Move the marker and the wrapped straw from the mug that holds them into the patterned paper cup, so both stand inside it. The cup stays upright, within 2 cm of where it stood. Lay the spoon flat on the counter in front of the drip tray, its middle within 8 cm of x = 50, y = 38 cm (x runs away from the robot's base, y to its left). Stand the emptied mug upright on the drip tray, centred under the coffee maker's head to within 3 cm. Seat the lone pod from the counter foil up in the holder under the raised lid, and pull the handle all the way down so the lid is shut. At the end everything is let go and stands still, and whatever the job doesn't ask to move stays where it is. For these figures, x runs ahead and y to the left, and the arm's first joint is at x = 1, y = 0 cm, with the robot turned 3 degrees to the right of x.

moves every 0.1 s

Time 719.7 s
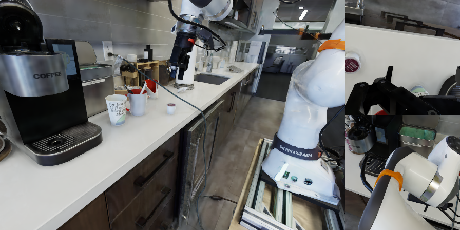C524 R504537413483596479467474409088e615440368

R501509512504500503500
R502519524507499505500
R504526532510499507500
R508531538511498507487
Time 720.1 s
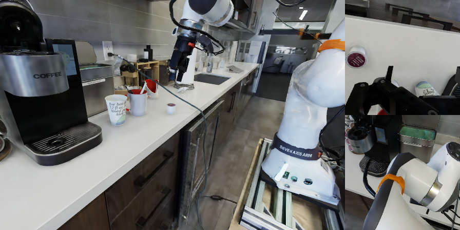C524 R503540417479596483467477409088e615440368

R509532541513498507487
R509530540513497507489
R509530540513497507500
R509530540513497507500
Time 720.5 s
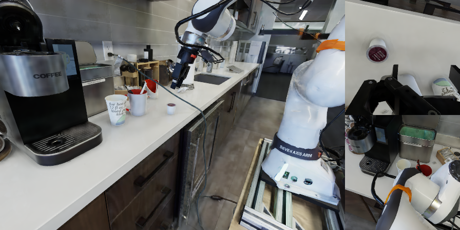C524 R504550430470595495469486406075e613440370

R509528538512497507500
R507521528509498505500
R505518523507498505500
R503514519506498505500
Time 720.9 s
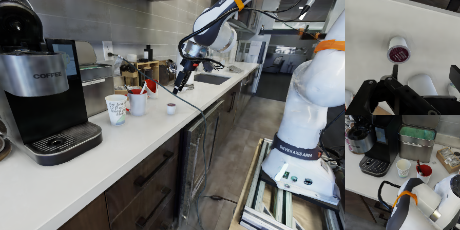C524 R506557439466594504471493405075e609439373

R502513517506498505500
R502512515505498504500
R501510511504498503500
R500509509503498503500
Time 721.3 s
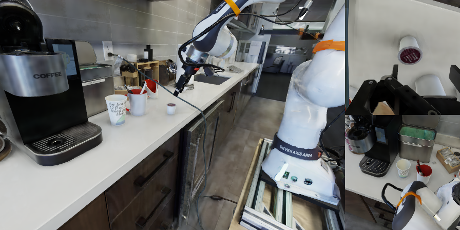C524 R507560443463592508471497404075e607439375

R500507509503498503500
R500507508503498503500
R501507508503499503500
R501506507503499502500
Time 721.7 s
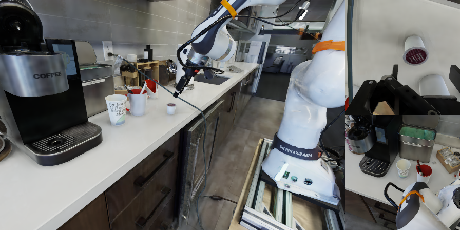C524 R507562446461591510472498404075e605439377

R501504505503499502500
R501503503
R500501501
hold
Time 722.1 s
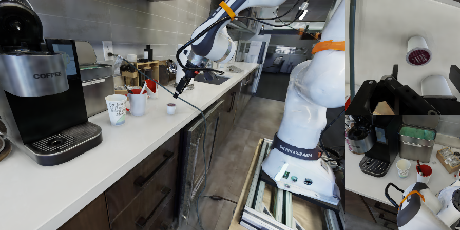C524 R507563446460591511471500404075e604440377

hold
hold
hold
hold
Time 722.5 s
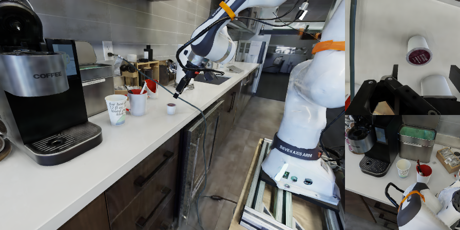C524 R507563447460591512472500404075e604440377

hold
hold
hold
R496510501
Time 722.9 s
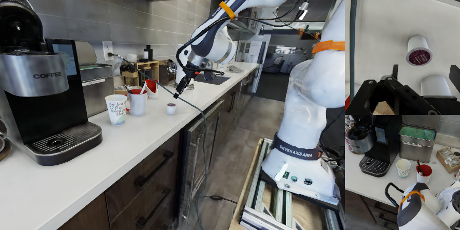C524 R507563446459591512472500404075e604440378

R492519502
R491522503
R489525505
R488523507
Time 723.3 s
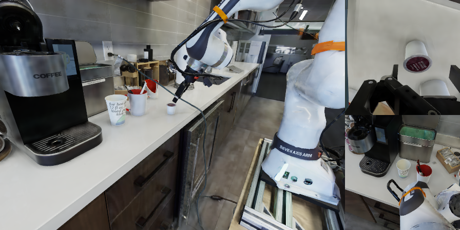C524 R506568445458590511472499404075e599440380

R487519509
R488514509
R488511509
R489509509
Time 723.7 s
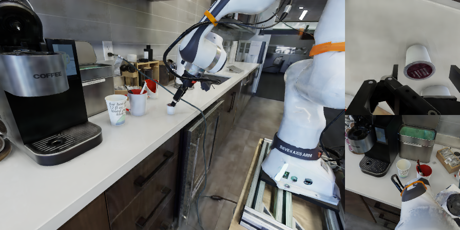C524 R504573446459591511472500404075e592441381

R489509508
R489509508
R489509508
R490507507
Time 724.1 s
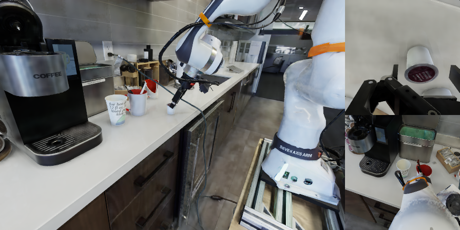C524 R503575447459590511472499404075e589442382

R491505507
R492502506
R493501505
R493500504
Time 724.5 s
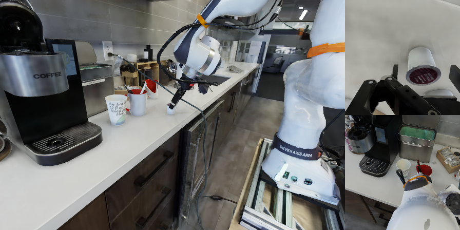C524 R503577447459591512472500404075e586442382

R493499504
R494500503
R496500502
R498501500
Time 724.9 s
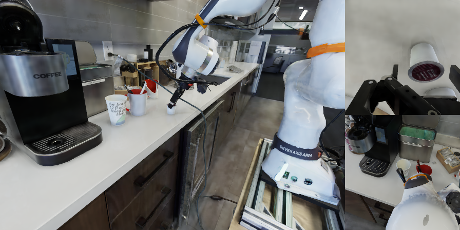C524 R501576448459590512472501404075e585442382

hold
hold
hold
hold
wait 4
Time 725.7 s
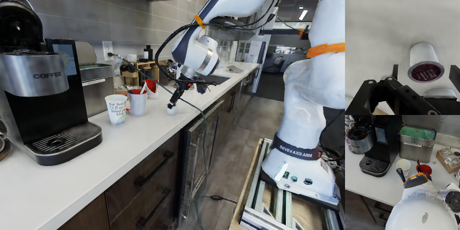C524 R501577448459591512473501404075e585443382

R500499499499500500460
R500499499499499500460
R500499499499499500460
R500499500499500500460
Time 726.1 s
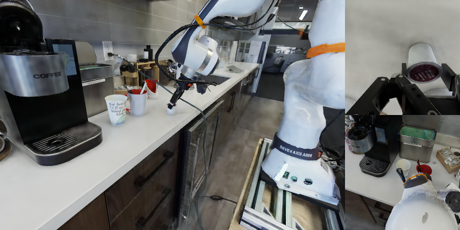C524 R501577448459591512473500404052e585443382

R501499501500500500460
R501499501500500500460
R501499501500500500460
R501499501500500500460
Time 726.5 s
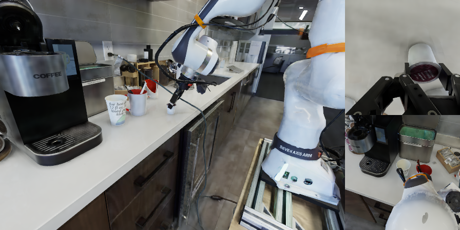C524 R501577448459591512473500404045e585443382

hold
hold
hold
hold
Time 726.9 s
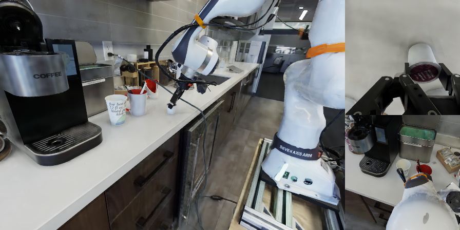C524 R501577448460591512473500404045e585442382

R499486498
R499472497
R496460491
R497453483
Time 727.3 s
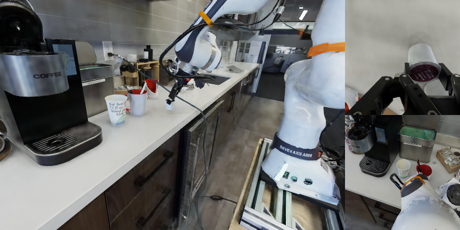C524 R499570449461591512474502404045e590441382

R491450468
R485449457
R479452448
R477455445
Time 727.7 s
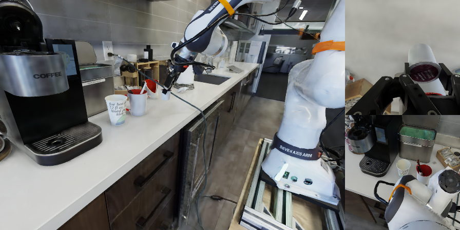C524 R492554438459591512473501404045e603439376

R476458445
R475459446
R473459448
R471458449
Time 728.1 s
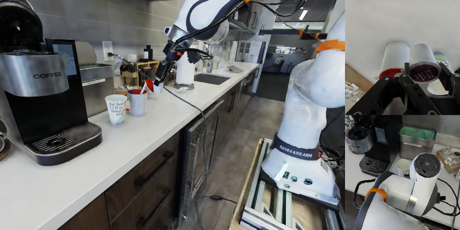C524 R485541422459590512473501404045e610439370

R469458450
R468458450
R467458450
R466458450499501499490
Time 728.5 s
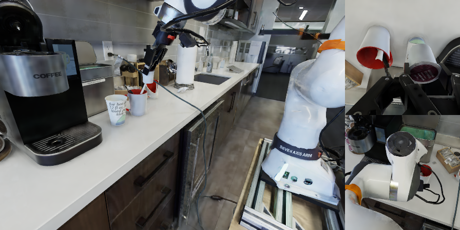C524 R477529409459590512473501404045e612440366

R465459449
R464459448
R463460447
R461460446
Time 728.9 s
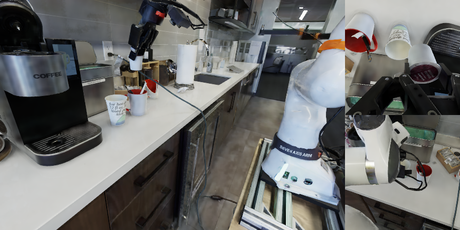C524 R469516395459590514472502404045e612440363

R458463446
R454465445497500499490
R452473449497500499490
R451480453496499499490
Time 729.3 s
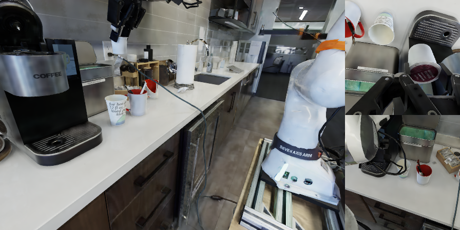C524 R459501380458590515471502404044e606440363

R452486458496499498490
R450491461496499498490
R448494461496498498490
R447496460496498498490
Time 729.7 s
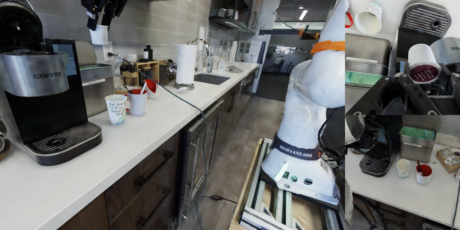C524 R449496372459590515470502405044e596440365

R445499461496498498490
R443501462496498498490
R445503464496498498490
R455506469496498498490
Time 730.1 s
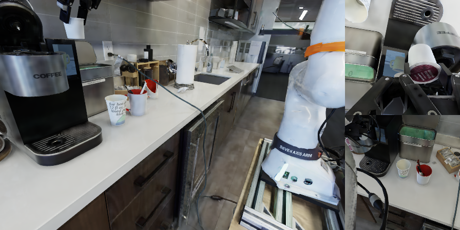C524 R437494365459590515470503405044e584442369

R459507471496498498490
R464508473496498498490
R467507473497498499490
R471508473497498499490
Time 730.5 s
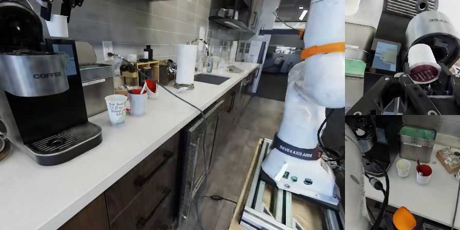C524 R430493362459590515470502405044e576444370

R474509474497498498490
R478509475497498498490
R479509476497498498490
R481510477497497498490
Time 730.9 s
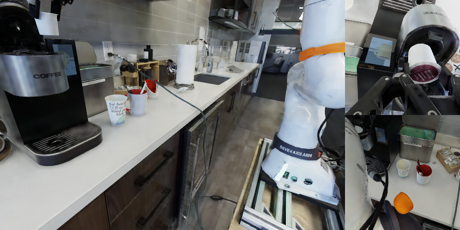C524 R425493360459590515469502405044e570447371

R482510477497497498490
R482511477497497498490
R485511479497498499490
R488511479497498499490
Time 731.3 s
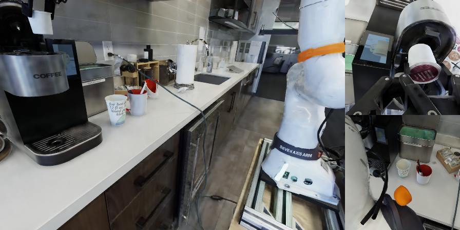C524 R422492359459590515470502405044e567448371

R490512481497498498490
R492511481497497498490
R492512481497497498490
R492512481497497498490
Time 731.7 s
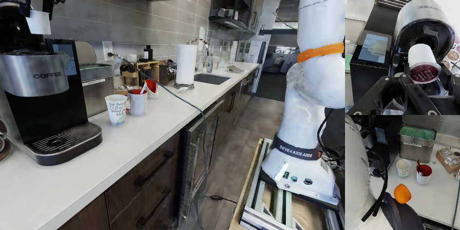C524 R421493358459590514470501405044e566449371

R493511483498497498490
R495508488
R497503495
hold
